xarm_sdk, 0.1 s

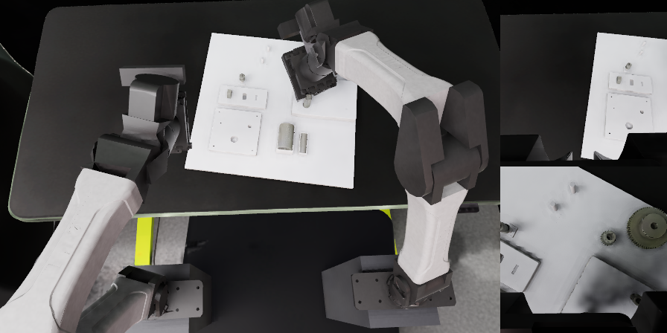R 432 -93 52, 36 14 -92, 35 -94 -1, 40. L 295 188 160, 70 1 -71, -1 -100 -2, 25. Camera -8 54 786, 35 -1 -94, -4 -100 0
right.set_servo_cartesian([432.0, -92.7, 52.0, -179.6, -22.8, 20.1])
right.set_gripper_position(460)
left.set_servo_cartesian([295.0, 188.1, 160.4, -178.7, -44.6, -1.3])
left.set_gripper_position(288)

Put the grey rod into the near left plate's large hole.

right.set_servo_cartesian([424.5, -95.3, 43.9, -179.5, -21.4, 20.1])
right.set_gripper_position(465)
left.set_servo_cartesian([295.2, 188.2, 160.5, -178.7, -44.6, -1.4])
left.set_gripper_position(290)
